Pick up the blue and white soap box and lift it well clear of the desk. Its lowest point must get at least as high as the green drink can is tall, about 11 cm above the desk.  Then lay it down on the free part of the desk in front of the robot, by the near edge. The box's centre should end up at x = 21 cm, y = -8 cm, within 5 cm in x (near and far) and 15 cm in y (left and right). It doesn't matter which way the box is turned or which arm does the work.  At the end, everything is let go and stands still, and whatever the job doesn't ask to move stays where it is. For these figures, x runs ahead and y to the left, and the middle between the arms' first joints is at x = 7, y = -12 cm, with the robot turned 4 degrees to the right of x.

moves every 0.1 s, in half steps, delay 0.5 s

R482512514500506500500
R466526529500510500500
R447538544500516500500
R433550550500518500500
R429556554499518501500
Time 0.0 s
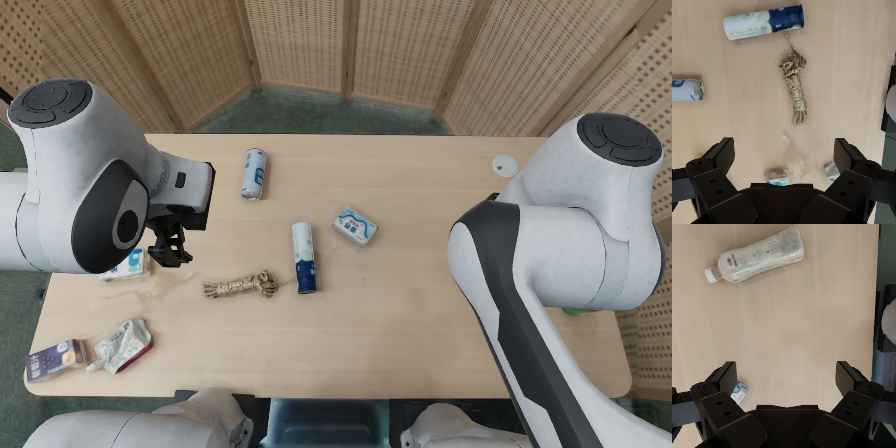C569 R558656298500600497494497400085e552568182 L434654306501600499497499400085e427569189

R428556556499520501500
R429554557499520501500
R429554557499520501500
R429556557499520504500
R429558557499520504500
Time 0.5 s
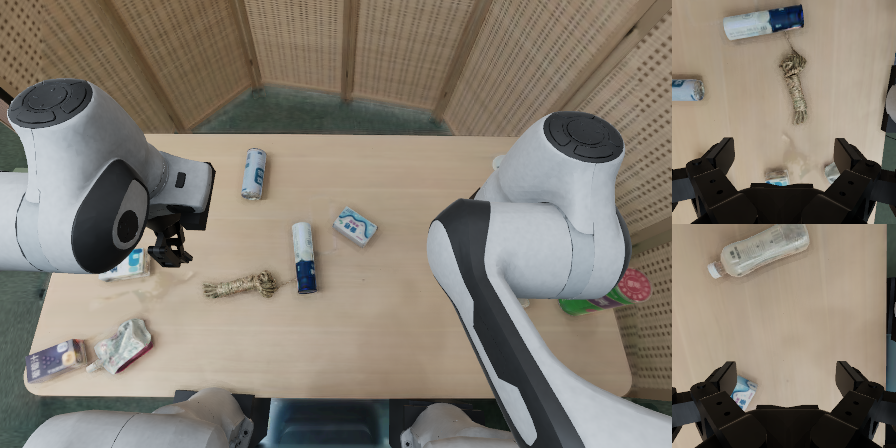C569 R552661303501600498486499401085e551566188 L434654306501600499497499400085e427569189

R429560557499522504500
R429560557497522503500
R429562554497522503500
R429562554497520503500
R432566554500520503500
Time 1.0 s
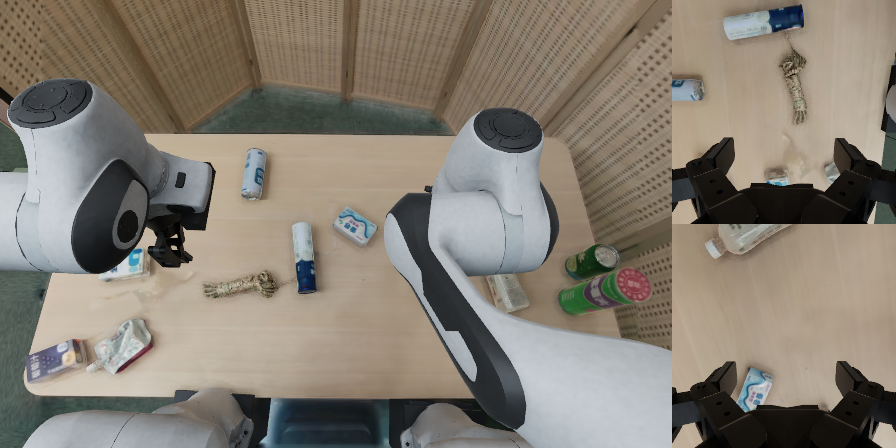C569 R540670312501600499475499403085e550562202 L434654306501600499497499400085e427569189

R433568553500520503500
R436570553499520501500
R440572551500520500500
R443574551499520499500
R444578549499520499500
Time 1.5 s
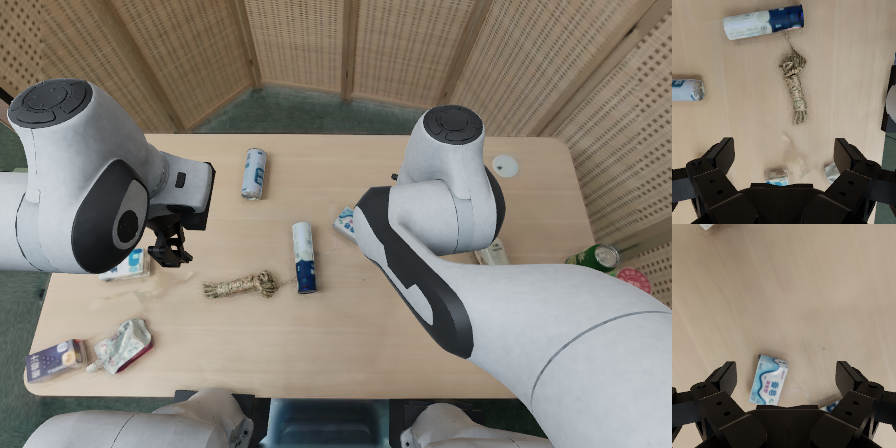C569 R529680321500600499463499407085e549561218 L434654306501600499497499400085e427569189

R447582546499520499500
R451582545500518500500
R462566536500514500500
R469562528500510500500
R476554524501506499500
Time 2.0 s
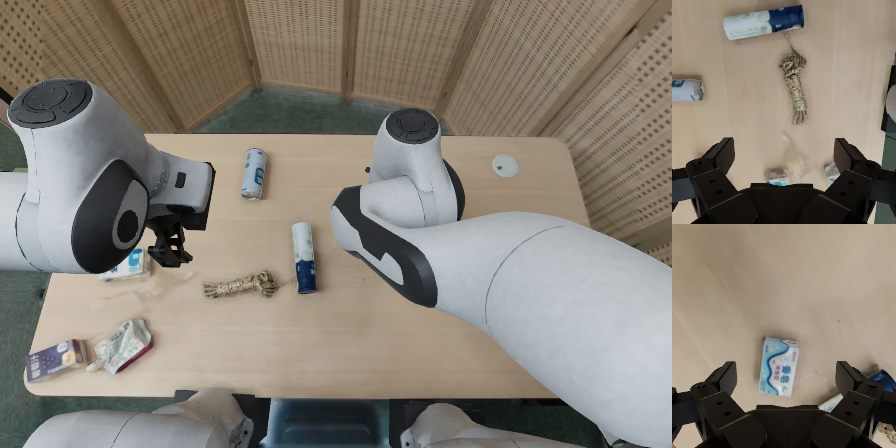C569 R519691329500600499452499413085e548563235 L434654306501600499497499400085e427569189

R478550521501506499500
R483546519
R487542515
R492536515
R495534512
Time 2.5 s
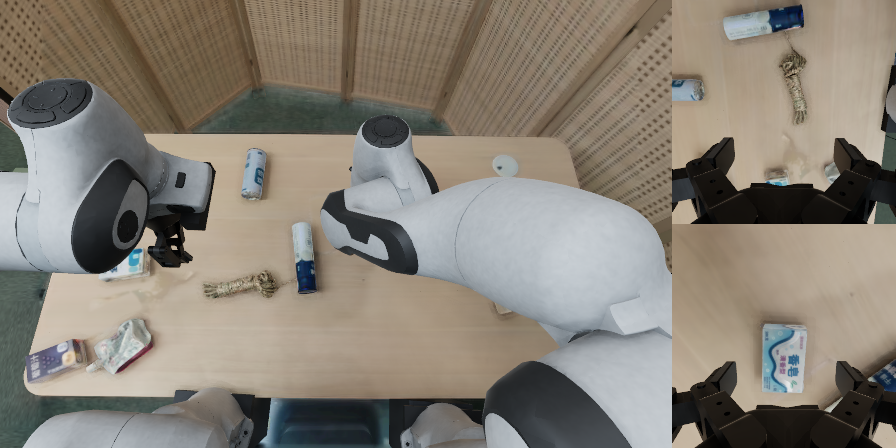C569 R513702334499600499444499417085e547567248 L434654306501600499497499400085e427569189

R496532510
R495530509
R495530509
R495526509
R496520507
